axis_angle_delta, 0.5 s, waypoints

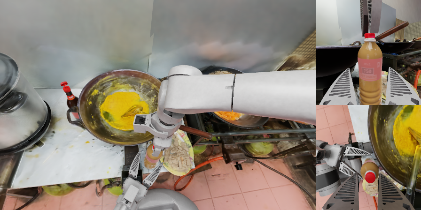R 441 44 277, -1 1 -100, 97 -25 -1, 56. L 426 55 161, 82 -57 -5, -57 -82 0, 104. Camera 239 154 885, 55 -20 -81, -14 -98 14

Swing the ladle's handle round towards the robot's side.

right position: -0.6 -5.1 7.2; rotation: 0.00 -0.02 1.00 33.9; gripper: 5.8
left position: -8.4 7.7 1.4; rotation: 0.27 0.54 0.80 5.2; gripper: 10.5
